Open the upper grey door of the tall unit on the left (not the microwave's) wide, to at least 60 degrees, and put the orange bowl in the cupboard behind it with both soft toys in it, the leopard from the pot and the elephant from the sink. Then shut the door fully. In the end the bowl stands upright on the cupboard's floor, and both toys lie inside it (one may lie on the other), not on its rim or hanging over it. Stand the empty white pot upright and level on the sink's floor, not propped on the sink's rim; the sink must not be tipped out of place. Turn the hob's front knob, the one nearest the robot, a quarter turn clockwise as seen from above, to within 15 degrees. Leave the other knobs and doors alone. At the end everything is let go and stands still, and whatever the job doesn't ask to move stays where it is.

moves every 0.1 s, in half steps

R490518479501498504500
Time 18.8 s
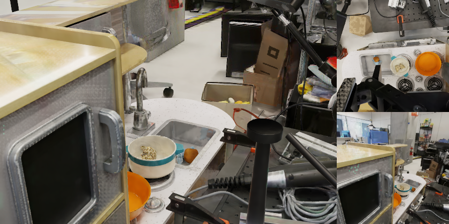C526 R524508442519598508450517415088e611443372

R482538461502496511500
R472556441503496515491
R469564424502496519491
R475562417502496521492
R478558413504496521494
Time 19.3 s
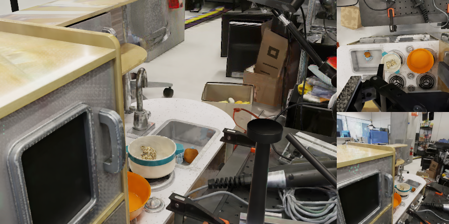C526 R518519434513599510453515413079e613443370

R480556414503496523495
R481554416503498523495
R481556416503498523494
R481558418503498523495
R480556420503498523495
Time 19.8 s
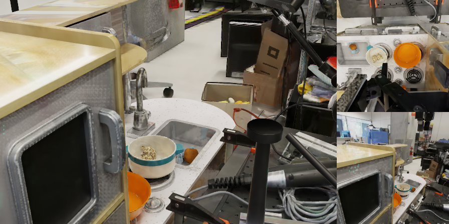C526 R512530422502599512455511412070e619445367

R478556420503498523494
R479556418501498523495
R480554420501498523495
R480554422501498523494
R480554422501498523495
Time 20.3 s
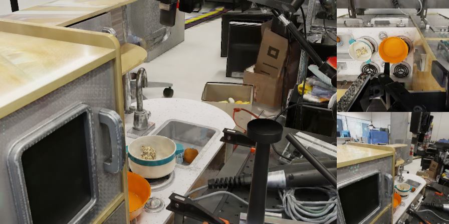C526 R506542409491599513457508410062e622446366

R479552424501498523495
R480552422501498523494
R478552422501498523495
R479552424502498521495
R479554428500498520495
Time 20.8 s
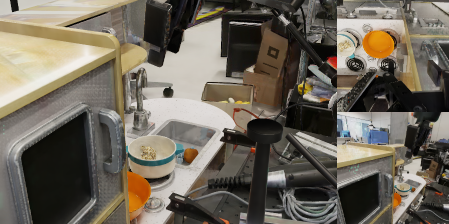C526 R501553396478596515459505409054e622446365

R478552432500498518495
R478548440499498516495
R479542446497498512500
R482532459496500509500
R485526464496500507500
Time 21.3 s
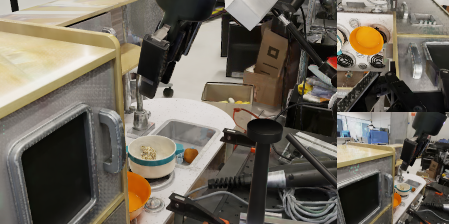C526 R498561388470594516462503408049e619445365

R486522468496502507500
R490520471496502507500
R491518474497502505500
R493516476499502506500
R492516478499502506500
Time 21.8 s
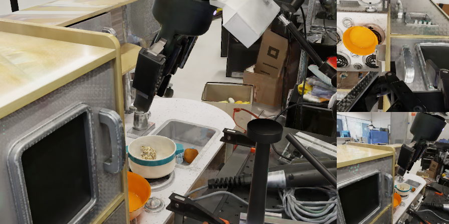C526 R496564384468594515462501407049e615444365

R492516480499500506500
R493514486
R495510493
R497506497
R497504497
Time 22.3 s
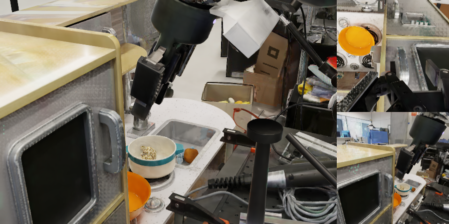C526 R495565382467593514463501407049e614444366

hold
hold
hold
hold
hold
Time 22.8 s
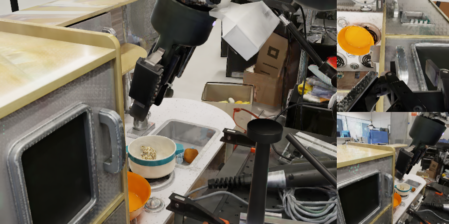C526 R495566382466593514462500407049e613444365

hold
hold
hold
R484518507
R470536514
R470536514
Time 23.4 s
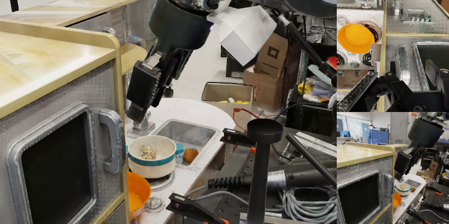C526 R494568383465592515462501408049e610444365

R465544513
R459538508
R458532507
R460526506
R464520505
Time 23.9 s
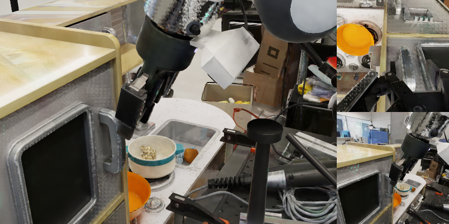C526 R489575385465593515462500408049e597442367

R468514505
R472510506
R474508507
R476508509
R476508509
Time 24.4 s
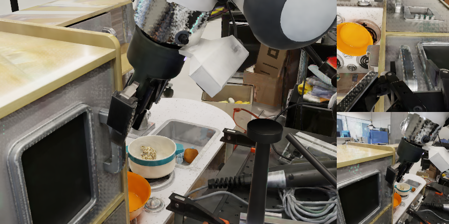C526 R486578386466593514462500408049e591443370

R478506508
R482502506
R485498503
R487496501
R487494501
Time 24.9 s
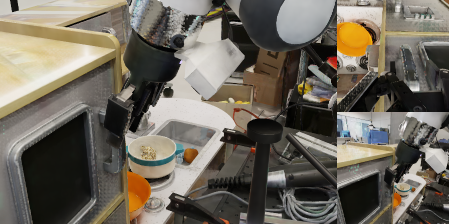C526 R485579387466593514462500408049e588443371

R489494504
R491496504
R495500503
hold
hold
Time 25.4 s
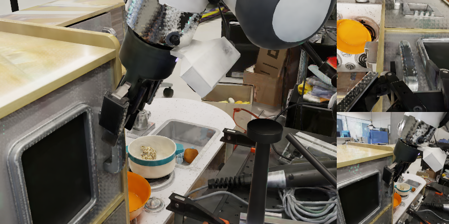C526 R484578387465593514462499407049e588443372

hold
hold
hold
hold
hold
hold
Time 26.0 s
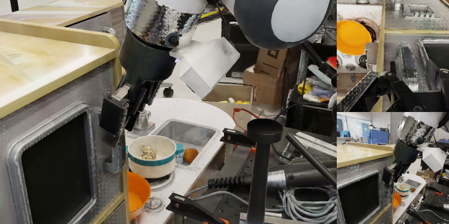C526 R484579387466593514462500407049e587443372

R500498502502502500485
R500500502502502500485
R500500502502502500477
R500500502500500500490
R500500502500500500489
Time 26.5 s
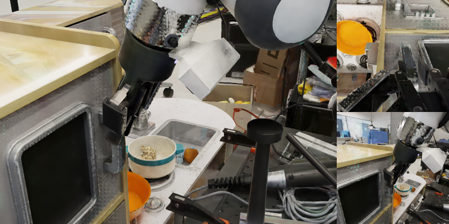C526 R484579387466593515461500408026e587443372

hold
R500500502500500500474
R500500500500500502477
R500500500500500502477
R498500498500500502479
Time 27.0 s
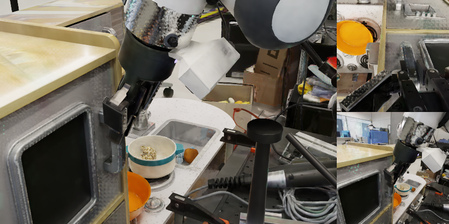C526 R484579387466593515461500408021e587443372

R498500498500500502479
R498500498500498502479
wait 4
R516500485500502502490
R533500470500506502490
R553500454500510502490
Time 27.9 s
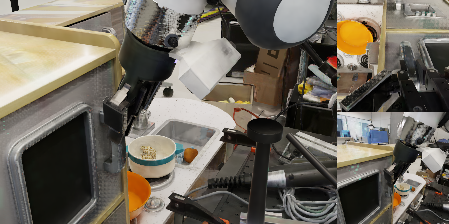C526 R484579387466593515460500408021e588443371

R569500437500514502490
R578500421500514500490
R582500411502512500490
R575500410502510500490
R564500411500508502490
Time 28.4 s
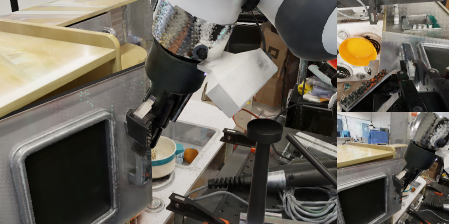C526 R495579378469593519450501413022e598443363

R543498432
R527498451
R516498465
R510498472
R508498473498498502524
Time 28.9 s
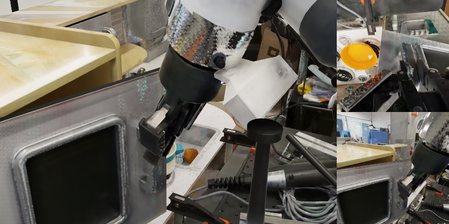C526 R498579373469593520449502414022e603444360

R508498473498498502524
R508498473498498502524
R509498477498498502518
R508498491
R507498506
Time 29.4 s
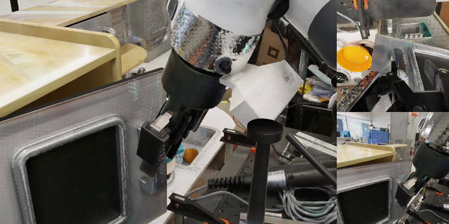C526 R499579369468593518450500413046e604444360

R504496511
R504496511
R504496511
R502496511
R501496506
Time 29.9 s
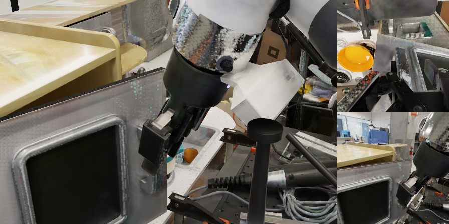C526 R499579370468593519450500414046e605444360

R499498504
R508476490497502497500
R519454479492502490500
R523418476489504485494
R519386478489504483494
